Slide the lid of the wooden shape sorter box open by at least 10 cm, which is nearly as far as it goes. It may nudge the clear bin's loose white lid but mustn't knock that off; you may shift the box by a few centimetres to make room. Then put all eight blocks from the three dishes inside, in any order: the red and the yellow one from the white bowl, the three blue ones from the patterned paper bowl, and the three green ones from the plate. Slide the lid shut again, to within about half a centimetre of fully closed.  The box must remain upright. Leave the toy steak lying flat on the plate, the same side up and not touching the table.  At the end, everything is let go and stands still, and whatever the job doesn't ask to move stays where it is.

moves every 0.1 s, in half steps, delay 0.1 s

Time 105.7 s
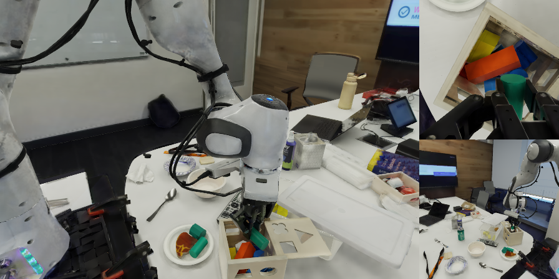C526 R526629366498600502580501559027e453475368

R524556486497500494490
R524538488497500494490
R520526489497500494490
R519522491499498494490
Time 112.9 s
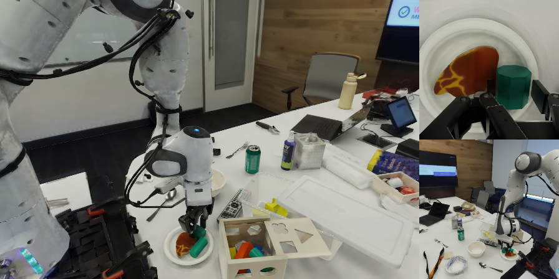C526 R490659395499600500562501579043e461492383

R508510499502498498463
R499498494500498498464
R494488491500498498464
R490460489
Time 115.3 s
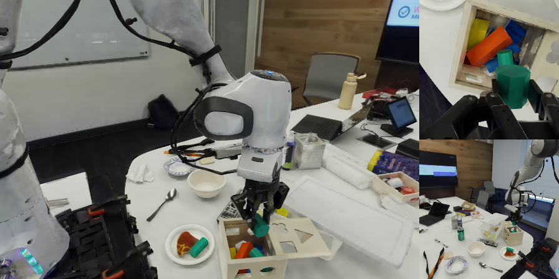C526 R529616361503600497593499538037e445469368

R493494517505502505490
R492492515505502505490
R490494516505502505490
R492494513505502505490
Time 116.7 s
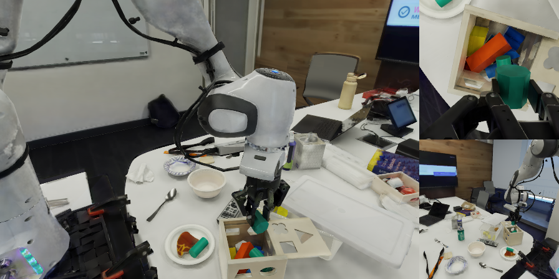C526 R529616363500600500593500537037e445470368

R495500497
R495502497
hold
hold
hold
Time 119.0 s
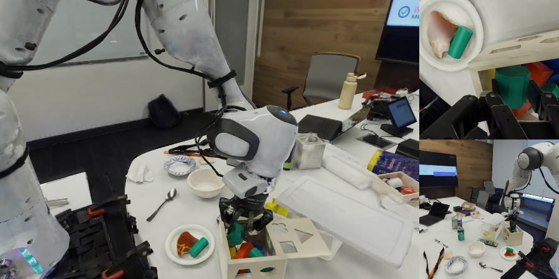C526 R518635371479598503597522487037e454482380

R516538499
R516532497
R516528497500502498514
R516526497500502498507
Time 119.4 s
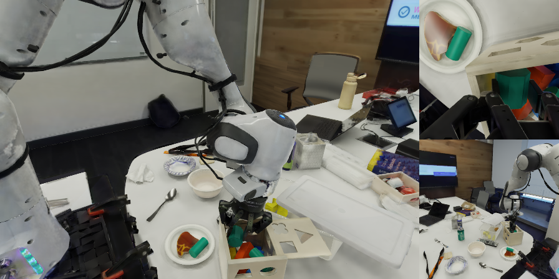C526 R518637371479598503597522487037e455484380

R516526497500502498507
R512526498
R510524496
R508518497
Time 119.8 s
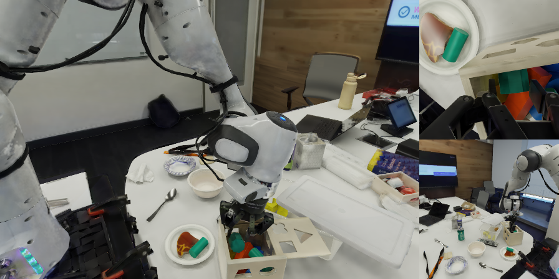C526 R519639371479598504597521486043e456485380

R506510499
R504502501
R502496502
R500494502
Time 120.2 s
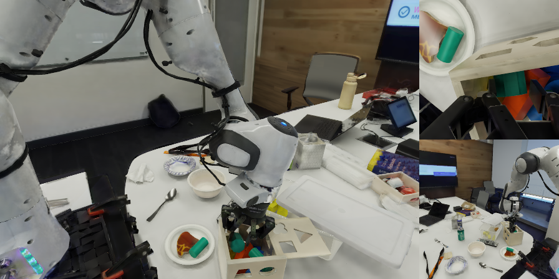C526 R520641371479598503597521486043e458487380

R498494500
R498496500
R498496500
R498496500
R498496500
R498496500
R498496500
R494482499
R489468498
R491434495
R491406495498498500500
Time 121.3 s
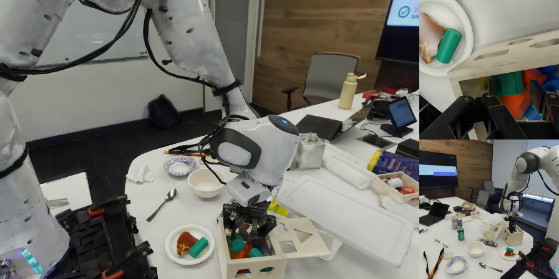C526 R521639371481598504597520486043e457485380

R480394499500474500531
R465392508502454498531
R440424516503434493528
R422454518505422491517
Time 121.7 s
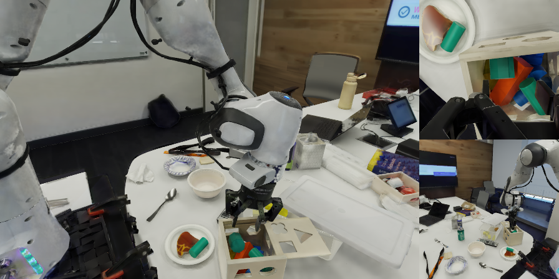C526 R522626371484599502599516499061e451478377

R414488518504416489508
R414508518504412487500
R418520519504410485500
R422524518504408485500
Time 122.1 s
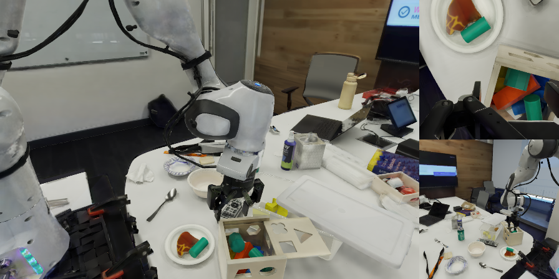C526 R512624375489599500591510539074e444471373

R426530518504410485500
R428534518506412485500
R428554518506436489500
R426572518505458493500
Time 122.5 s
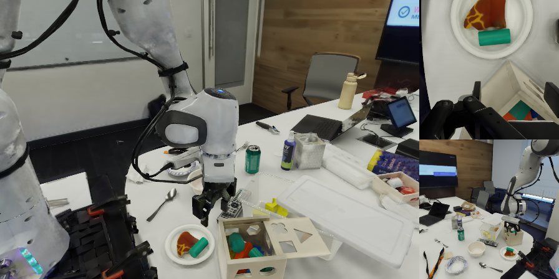C526 R502630379498600499566502576074e443470372

R441582513502478498500
R459592507498488500500
R478584501498494500500
R492572499
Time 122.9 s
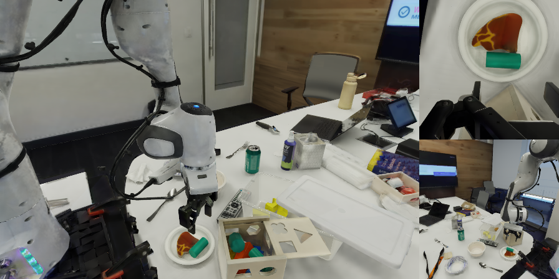C526 R493639382500600501555499583074e449474372

R502550502
R507532503
R507520505
R503514506
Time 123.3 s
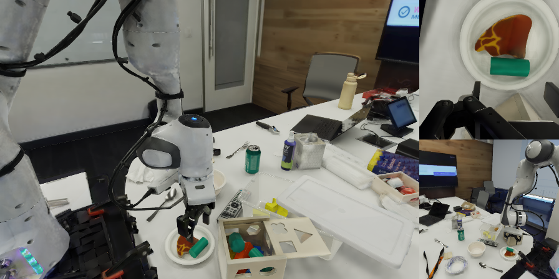C526 R492645381500600500555500584074e456479372

R501512506
R500512502
R500510500
R502508498
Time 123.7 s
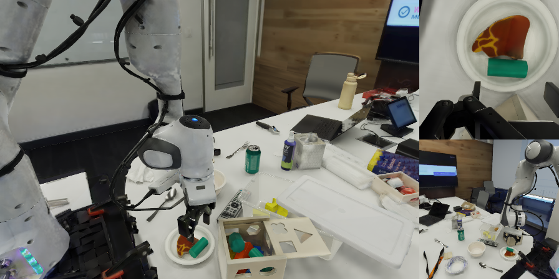C526 R492646382500600501554499584074e456480372

R502504500
hold
hold
hold
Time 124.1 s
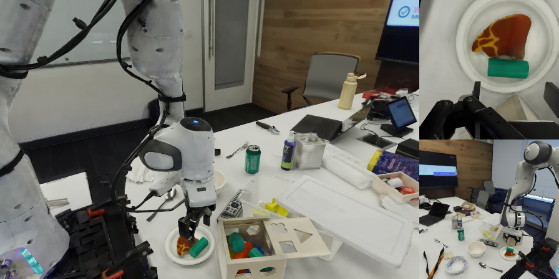C526 R492647382500600500554500584074e457481372

hold
R498496500
R498496500
R498496500
R498496500
R498496500
R500510502500504500500
R502522502500508500500
R505548503500510500500
R507574505498512500500
R507582503498510500500
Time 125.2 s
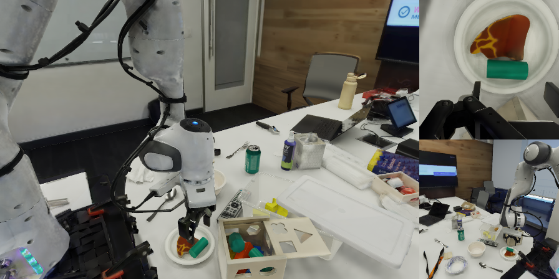C526 R492649382500600501556499583074e459483373

R506582501498508500500
R504570501500508500500
R505558503500506500500
R507540503
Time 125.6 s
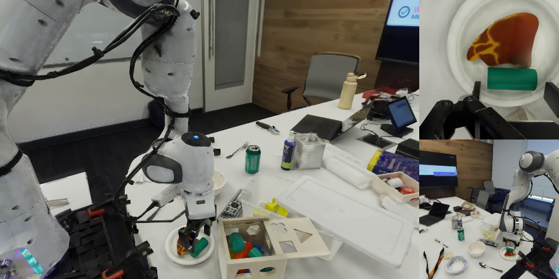C526 R492658382500600500558500582074e466491373

R507526505
R505516505502502500460
R505512505502502500460
R503510504502502500460
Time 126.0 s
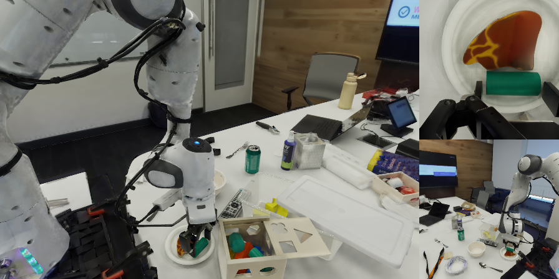C526 R493661382500600500559500581071e468494373

R502510502500502500460
R496500499500502500460
R491488495500500500460
R489462496
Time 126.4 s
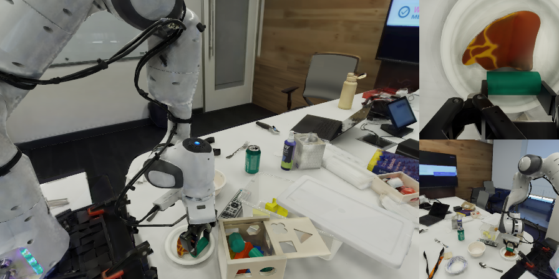C526 R493661382500600500559500581059e468494373

R487434494
R487390494500508500490
R485352494500514502490
R481316497501532504490
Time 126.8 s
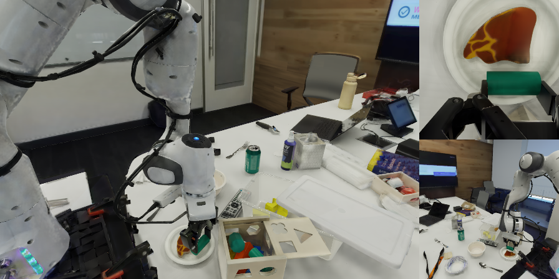C526 R494656381502600500560499580059e464489373

R476294504503548504490
R480292501505558503490
R481304495507562505490
R496344472509562507490
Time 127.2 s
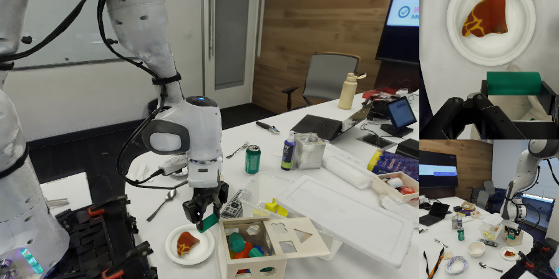C526 R500631379504600497576499565059e442471374

R515378453509562509490
R542426435510564511490
R567460425507564509490
R580490429505554507490
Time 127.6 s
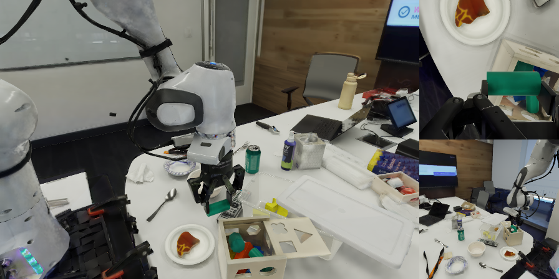C526 R507613371504600499592497538059e431461363

R587510436503548508490
R577524447501534508490
R567530461499522508490
R547528478499510506490
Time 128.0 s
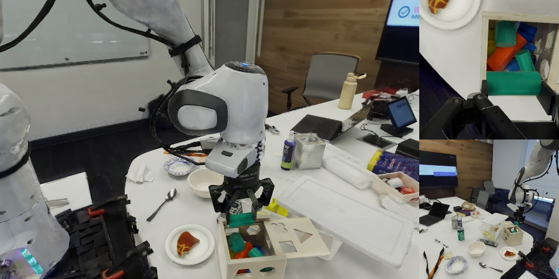C526 R519613359503600500599497515059e437464364

R533520491501504506490
R517512503503500506490
R507504509505500505490
R500500514507500505490
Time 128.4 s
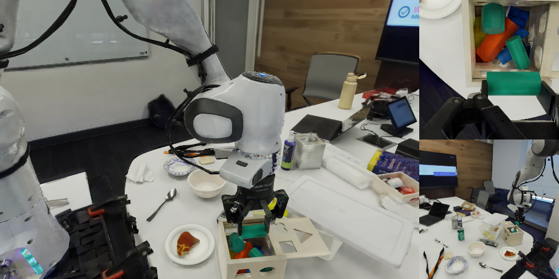C526 R525616355502600497599498512059e443468368

R496498515507500505490
R494496515507498505490
R494496515507498505490
R496496513507500503490
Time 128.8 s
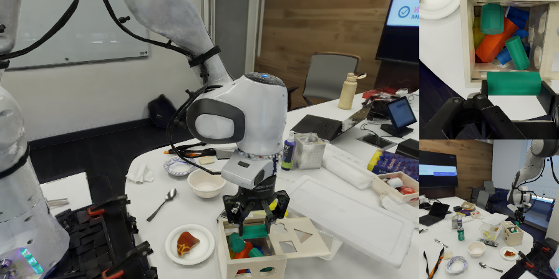C526 R525616355502600498599499512059e443469369

R497496509
R497496505
R498498502
hold
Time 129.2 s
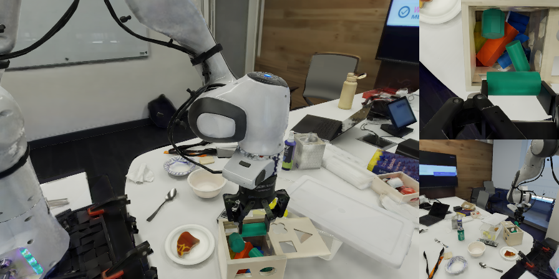C526 R525616356500600499599500512059e443469369

hold
hold
hold
R498496502
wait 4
R496502499
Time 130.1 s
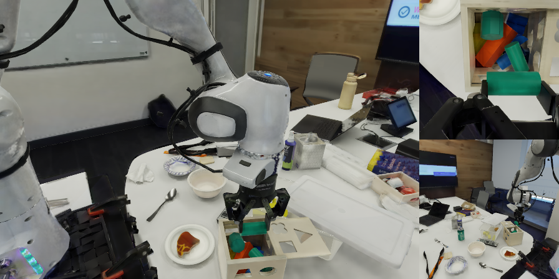C526 R525616357501600500599499512059e443469368

R496502499
R495514495498500512490
R496526490496498525490
R504546485493498533490
R517568477490496538490
R520588475488496528490
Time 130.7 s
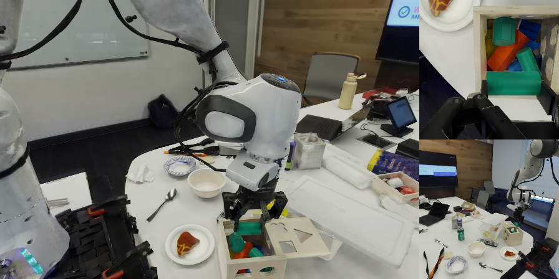C526 R522617358491600503599508511059e445470369

R518604475486496516490
R511598478487496508490
R506584485490496504490
R510564488492498501490
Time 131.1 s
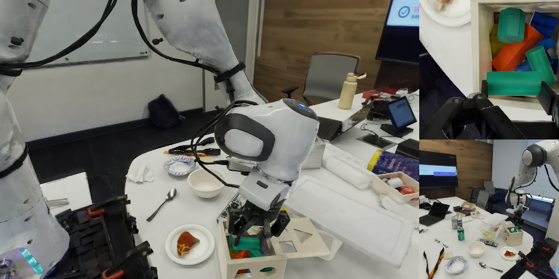C526 R522628356479598500597521512059e455479373

R514550488493498497490
R514542486495498497490
R514538486495498497490
R514532486495498497490
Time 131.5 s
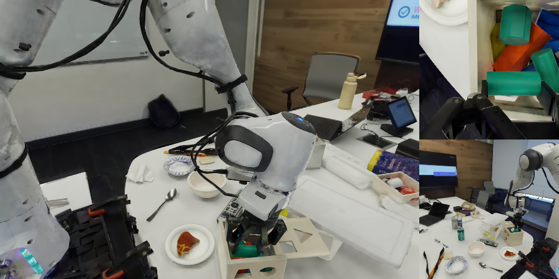C526 R521634355478597500597522512059e458483375

R516528487495498495490
R515524490495500495514
R515522490495500495507
R513520490493498497507
